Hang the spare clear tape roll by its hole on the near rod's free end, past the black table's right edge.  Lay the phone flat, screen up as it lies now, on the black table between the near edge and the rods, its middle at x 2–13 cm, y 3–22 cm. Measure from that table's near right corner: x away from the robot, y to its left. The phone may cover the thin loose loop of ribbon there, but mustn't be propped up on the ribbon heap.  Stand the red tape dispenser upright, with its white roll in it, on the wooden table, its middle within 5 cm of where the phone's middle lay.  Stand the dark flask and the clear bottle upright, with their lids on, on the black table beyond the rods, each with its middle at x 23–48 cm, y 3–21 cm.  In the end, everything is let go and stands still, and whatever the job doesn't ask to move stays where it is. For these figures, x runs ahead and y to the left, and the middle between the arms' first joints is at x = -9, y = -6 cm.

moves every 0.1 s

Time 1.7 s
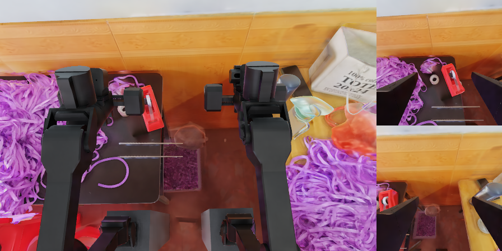C569 R537638332498565576600501502087 L454635328501563578600501498087

R503500498
R510501495503502501500
R519501488506505501500
R526503482508508501500
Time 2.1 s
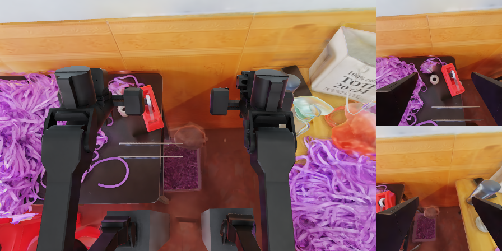C569 R542639328501562579600502497086 L454635328501563577600501498086

R531504476510509501500
R535507472512511500500
R535511468513511499500
R534514466514512498500
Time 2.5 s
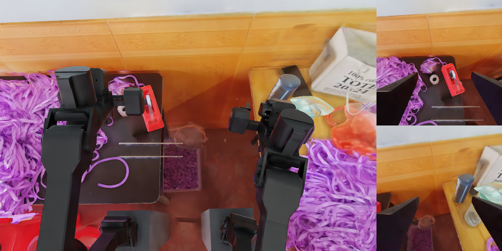C569 R556642316514548587598504482086 L454635328501563577600501498086

R531518465514512497500
R527519466514512495500
R524521469513511494500
R521521472511511493500
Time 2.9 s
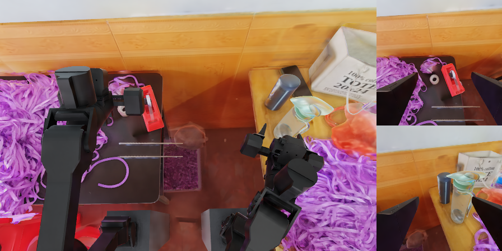C569 R567650303531529590594503467086 L454635328501563577600501498086

R516520476509509493500
R513517482507508494500
R510513487506506495500
R505508492503503497500
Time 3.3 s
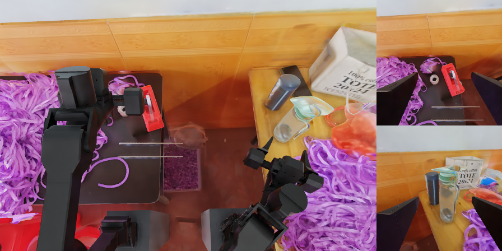C569 R572656296542518589591499458086 L454635328501563577600501498086

R503502497
hold
hold
hold
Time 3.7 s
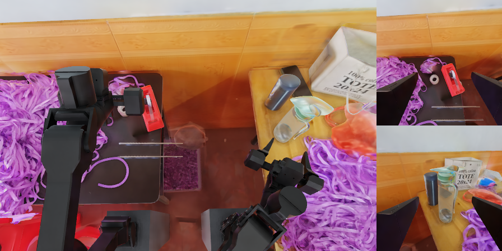C569 R572656295542517589590499457086 L454635328501563577600501498086

hold
L499507504499501500500
L495527515496504502500
L489553525492509504500
L482576529490512504500
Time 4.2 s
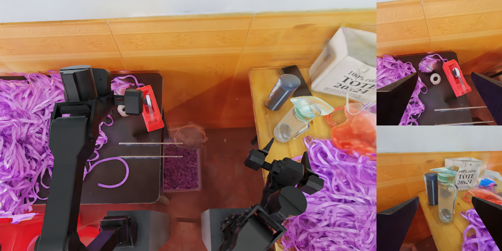C569 R572656295542517589590499457086 L451650335505569572599503490086

L479587524490514502500
L478590514490514501500
L480582503492513499500
L485566495495511499500
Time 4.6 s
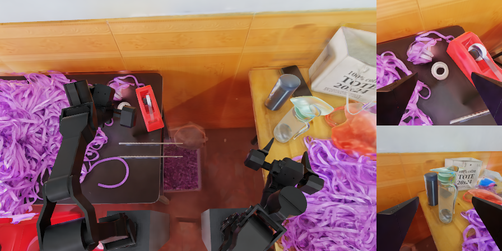C569 R572656295542517589590499457086 L443683339518577561596500472086

L491540495498507499500
L497516498
L500503499
hold
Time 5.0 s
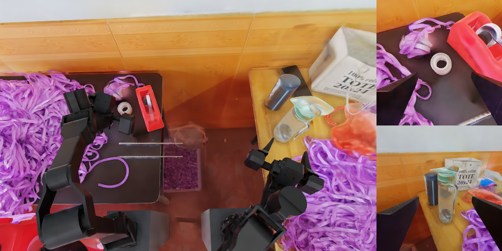C569 R572656295542517589590499457086 L442690337521577560594499467086

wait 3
L500504505500499499484
L500507510500499500484
L501509512500499500495
L501509512500500500507
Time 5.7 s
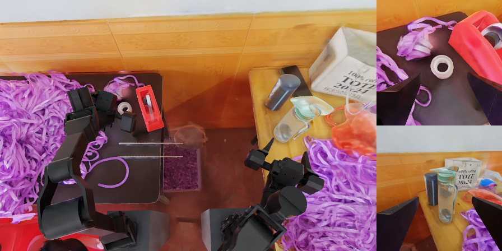C569 R572656295542517589590499457086 L442693341521577560595499468071

L500507510
L501508509
L503510510
L502511510
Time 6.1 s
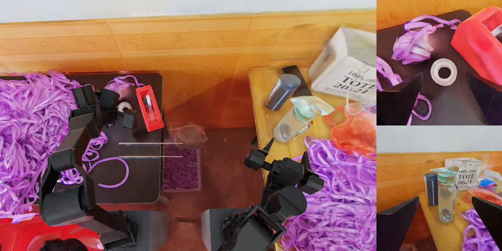C569 R572656295542517589590499457086 L443697344521578559595499468070

L502511510
L502509507
L501506506
L501505504
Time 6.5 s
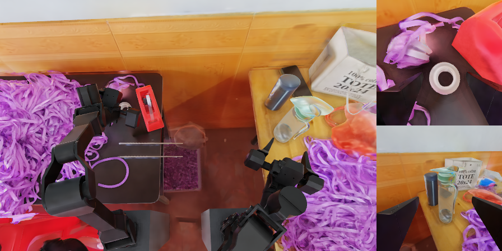C569 R572656295542517589590499457086 L444700347521578559595499468070

L501503503500499500466
L499500501500499500466
L500500500500500500480
L500500500500500500493
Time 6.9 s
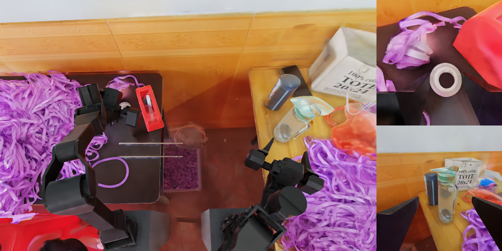C569 R572656295542517589590499457086 L444701347521578560595498469044

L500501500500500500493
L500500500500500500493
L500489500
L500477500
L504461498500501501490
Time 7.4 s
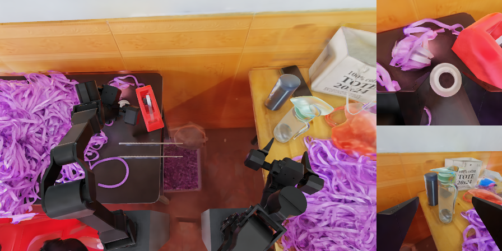C569 R572656295542517589590499457086 L444695347521578559595498469044

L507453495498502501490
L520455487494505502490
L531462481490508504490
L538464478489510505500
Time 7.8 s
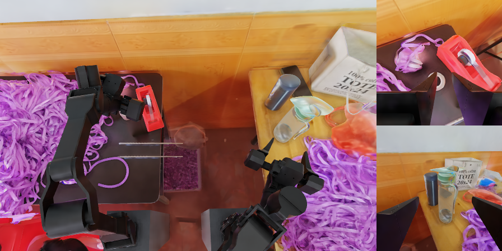C569 R572656295542517589590499457086 L453678342523584550592498461030

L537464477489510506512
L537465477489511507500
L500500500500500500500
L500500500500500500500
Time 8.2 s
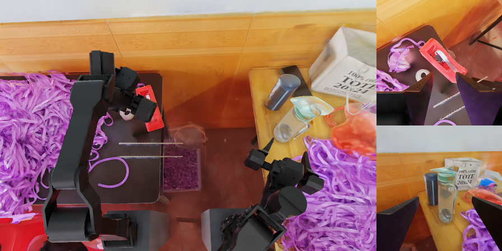C569 R572656295542517589590499457086 L461670338522588541588499453036

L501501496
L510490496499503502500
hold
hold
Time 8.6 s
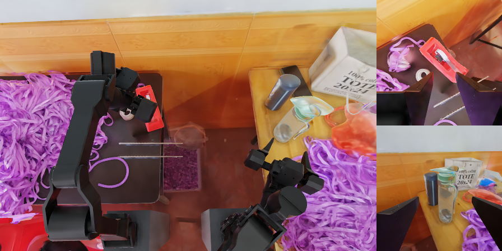C569 R572656295542517589590499457086 L462669336522589539588500452036

hold
hold
L496504500501499499511
L492509500502498498511
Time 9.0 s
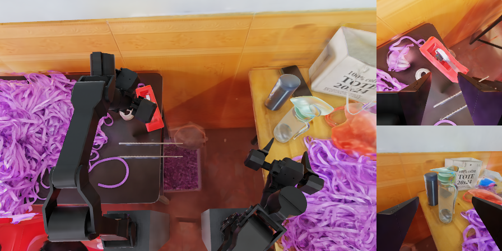C569 R572656295542517589590499457086 L461670336522589540588499453045

L490511499503498498500
L491511500503498498500
L491511499503498498500
L492510500503498498500
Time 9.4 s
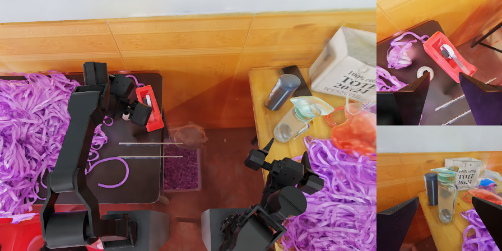C569 R572656295542517589590499457086 L457675336523587544590498456046

L491509500503498499514
L491509500503498499514
L491511500503498498505
L491511500503498498500
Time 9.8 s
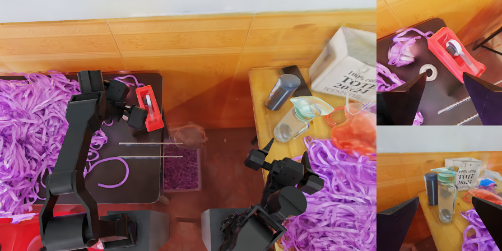C569 R572656295542517589590499457086 L454679336524585548591498459059

L491511499503498499500
L492510499503498499500
L492510500503498499500
L492508500502498499500
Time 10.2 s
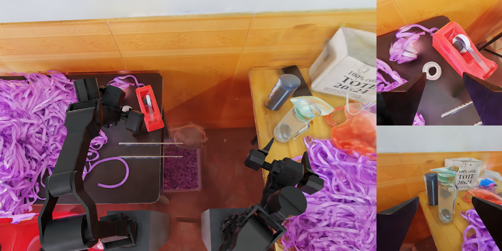C569 R572656295542517589590499457086 L450683335523582552592498461059

L495505500
L496505500502499499511
L496506500502499499511
L495507499
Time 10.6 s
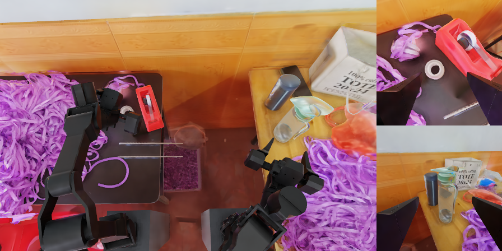C569 R572656295542517589590499457086 L448685335523581554593498463071

L495505500502499500500
L496505500
L497504500
L497503500501499499500
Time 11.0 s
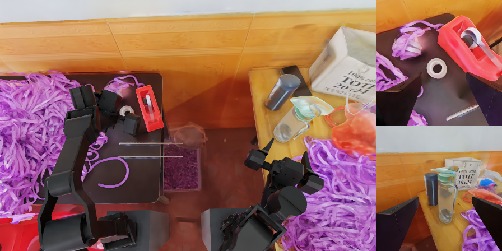C569 R572656295542517589590499457086 L447687335523580556593498464069

L497504499
L497503500
L497503500502500500500
L497504500
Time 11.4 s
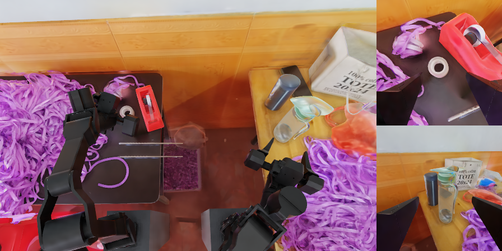C569 R572656295542517589590499457086 L446688335523579557593498464069

L497504500501499499500
L497503500
L498504500501499500500
L497503500
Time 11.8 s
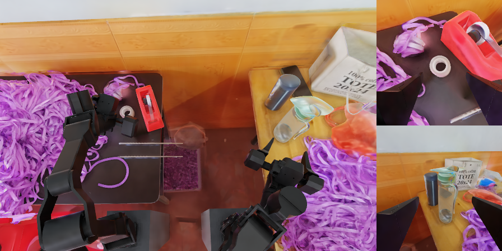C569 R572656295542517589590499457086 L445690335523578558594499465069

L497503499501500499500
L498501500
hold
hold
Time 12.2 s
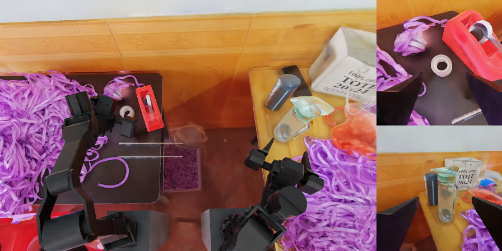C569 R572656295542517589590499457086 L444690335523577559594498466069

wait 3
L501504504
L501510507
L501513508500499500500
L501512508
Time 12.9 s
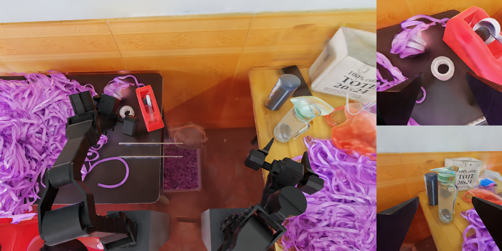C569 R572656295542517589590499457086 L445694338523577559594498466069

L501511507
L502511508
L502511508
L502511509
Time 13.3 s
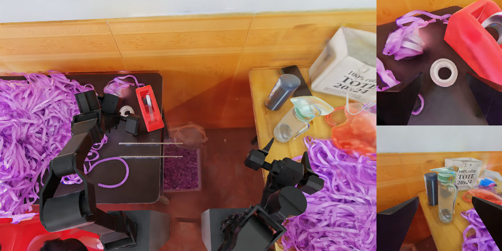C569 R572656295542517589590499457086 L445698341523577559594498466069

L503511510
L502509507
L501506505
L500505504
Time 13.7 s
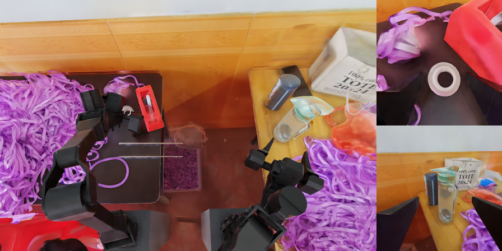C569 R572656295542517589590499457086 L446702343523577559594498466069

L499502503500499500467
L500501501500499500467
L500500500500500500481
L500501499500500500492
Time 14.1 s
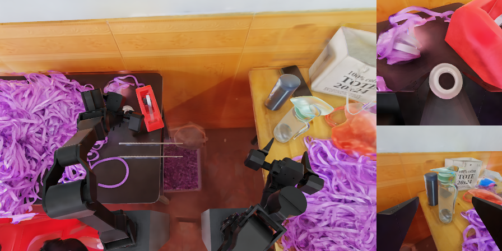C569 R572656295542517589590499457086 L447702344523577559594498466045

L499500500500500500492
L500501499500500500492
L500489500
L500478499
L502462497499501501490
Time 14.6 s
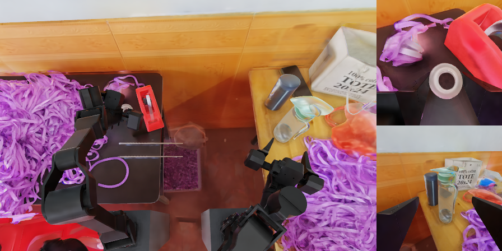C569 R572656295542517589590499457086 L447696344523577559594498466045

L506452496498501501490
L519454487494505502490
L530461480490508504490
L535465476489510505490
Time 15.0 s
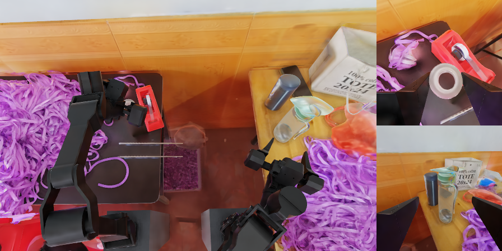C569 R572656295542517589590499457086 L455679338524584549591498459044

L535464477489510506490
L534463477490511507490
L534464477490513507490
L533465476490513508490
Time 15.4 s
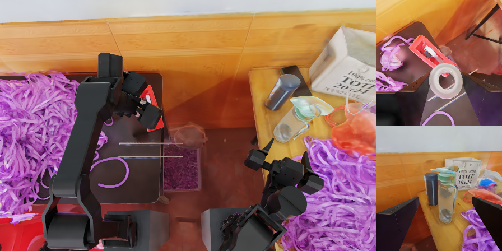C569 R572656295542517589590499457086 L469664329523592532583499444044

L534465477490514508490
L530469480492513507490
L524474483493511507490
L513486491496506504490
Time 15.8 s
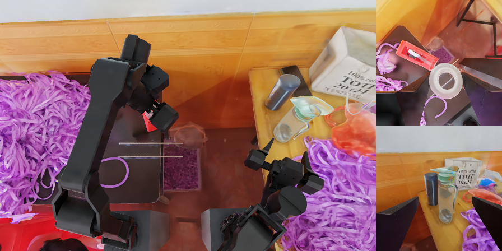C569 R572656295542517589590499457086 L480653322518597519573500431044

L504494497
hold
hold
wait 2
L503506500498502502490
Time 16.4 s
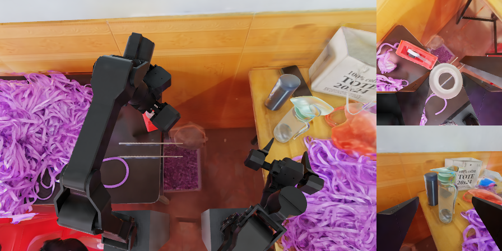C569 R572656295542517589590499457086 L480652322517597518572500431044

L515523498493508507490
L528545494488515516490
L537563487483523524490
L541571478482529529490
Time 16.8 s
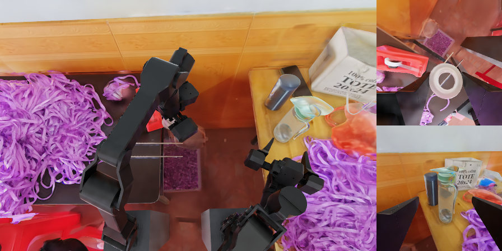C569 R572656295542517589590499457086 L492671318495600498553501415044

L539573470483532532490
L534567466485533532490
L526556466488531530490
L518542472492526524490
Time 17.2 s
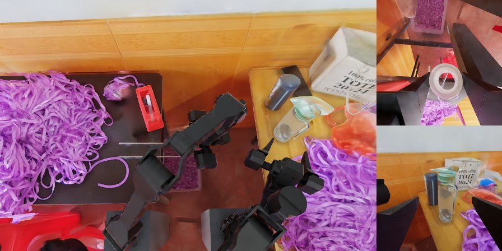C569 R572656295542517589590499457086 L504696305452588492511497401044

L510525483496517515490
L503510494498507506490
hold
hold
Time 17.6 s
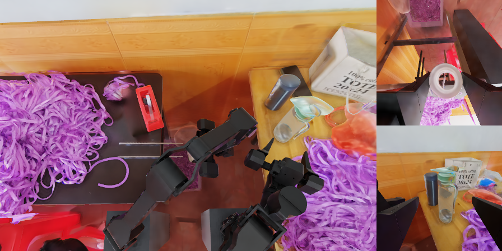C569 R572656295542517589590499457086 L506700302444583495501495400044

hold
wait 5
L498503499
L497506498
L496509498
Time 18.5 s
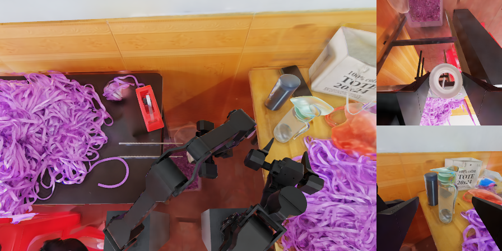C569 R572656295542517589590499457086 L505702301444583495501494400044

L495512498
L494511499
L493509499
L491505499
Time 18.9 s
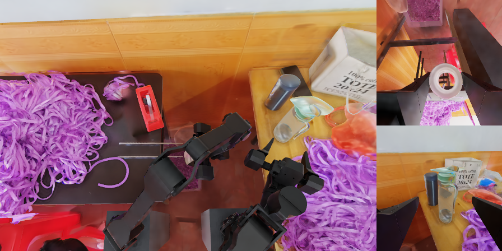C569 R572656295542517589590499457086 L502706301444583495501494400044

L488502499
L487500500
L487500500
L487501500
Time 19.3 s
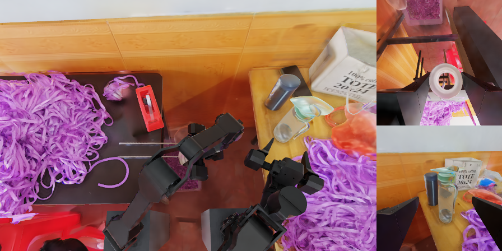C569 R572656295542517589590499457086 L497706301444583495501494400044

L487500500
L486500500
L486500500
L487501500
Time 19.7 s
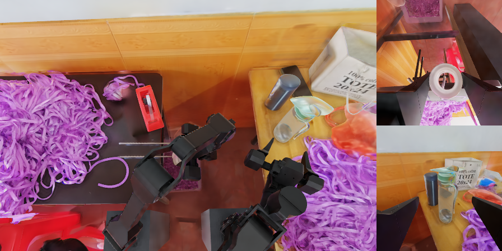C569 R572656295542517589590499457086 L492706300444583495501494400044

L489501500
L493504500
L497506500
L499505500
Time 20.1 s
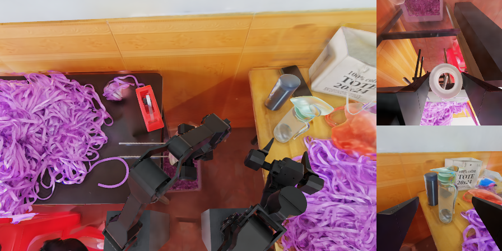C569 R572656295542517589590499457086 L489707301444583495501495400044

L499503500
L500501499500500500514
L500500500500500500514
L499501500500500500510
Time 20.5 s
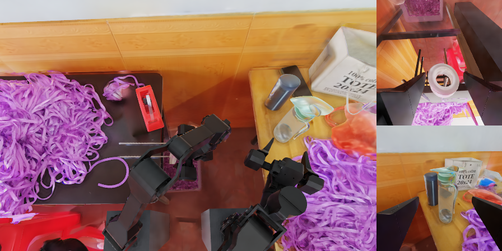C569 R572656295542517589590499457086 L489708301444583495501494400058

hold
hold
hold
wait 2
L501490499
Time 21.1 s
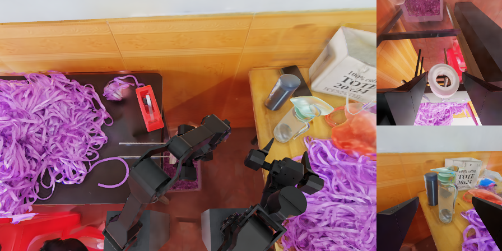C569 R572656295542517589590499457086 L489708301444583495501495400056

L501479499
L497470499500497499500
L493467498500495497500
L482471496501490492500
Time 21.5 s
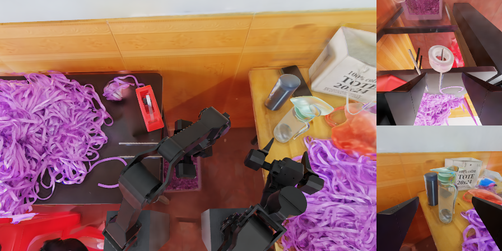C569 R572656295542517589590499457086 L487696300447585493505495400056

L473476494501486489500
L468480492501484489500
L470481493501484489500
L471481494502484489500
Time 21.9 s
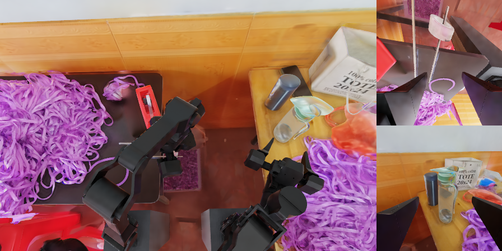C569 R572656295542517589590499457086 L475688298463592485526495404056

L472481494503483489500
L473481494503483490500
L474481494503483490500
L474481494504483490500
